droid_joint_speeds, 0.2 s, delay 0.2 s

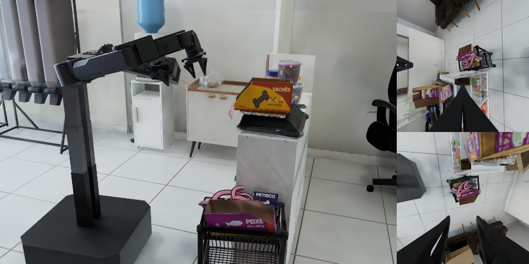R joints -106 18 89 -52 -88 48 89, 708 -105 302, 31 3 -95, 94 -13 30, 51. L joints 73 -21 -56 113 48 -29 -81, 529 -34 233, 56 -51 -65, -71 10 -69, 0. Torso joints 74. Base. Camera 1108 -1802 659, -22 91 -34, 97 23 0

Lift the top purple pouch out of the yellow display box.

[0.00, 0.00, 0.00, 0.00, 0.00, 0.00, 0.00, 0.50, 0.00, 0.00, 0.00, 0.00, 0.00, 0.00, 0.00, 1.00, 0.000, 0.049, 0.000, 0.03]
